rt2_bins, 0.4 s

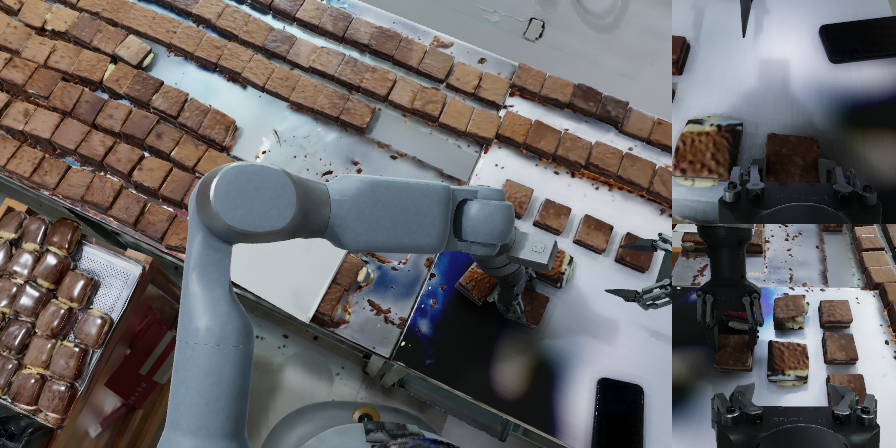R 399 -371 113, 20 55 -81, 94 -34 0, 80. L 343 -254 19, -22 -48 -85, -94 34 5, 54. Camera 110 66 1070, 32 3 -95, 9 -100 0

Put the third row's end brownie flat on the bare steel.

0 129 128 128 128 128 128 53 130 127 128 127 127 128 127
